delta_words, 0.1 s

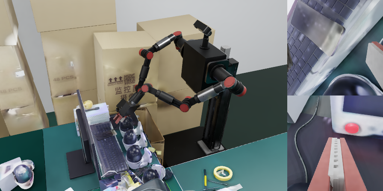R -221 1289 1565, -67 65 -36, -48 0 88, 0. L -162 1137 1352, -59 79 -18, 40 48 78, 62. Camera 1335, 0 56 83, 100 0 0

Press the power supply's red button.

R down 2 away 1 tipaway 0 open 1 L left 15 down 16 near 12 tipaway 12 ccw 18 tipleft 9 open 5
